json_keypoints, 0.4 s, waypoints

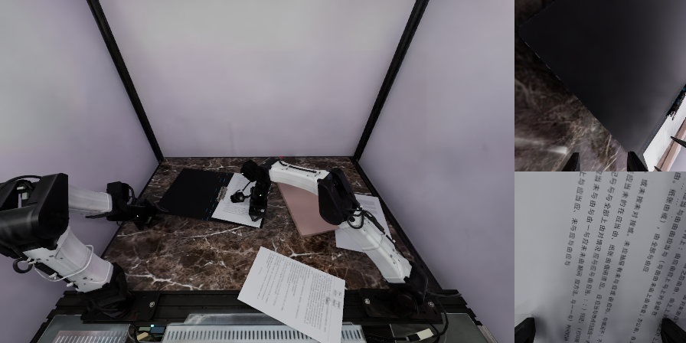R 348 17 15, 1 21 -98, 100 -3 0, 94. L 309 392 34, 48 -46 -75, 57 -48 66, 33. Camera -165 3 675, 76 0 -65, 0 -100 -1
{"right": {"points": [346.9, -8.2, 132.7, 291.0, 19.3, 15.2, 405.3, 15.3, 15.6]}, "left": {"points": [251.1, 447.0, 123.5, 324.0, 378.9, 51.7, 293.3, 404.4, 16.2]}}

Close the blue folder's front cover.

{"right": {"points": [343.1, -12.9, 108.7, 282.8, 6.5, -8.2, 397.4, 1.9, -11.8]}, "left": {"points": [255.2, 443.8, 123.3, 329.6, 372.9, 55.7, 300.7, 398.6, 18.3]}}
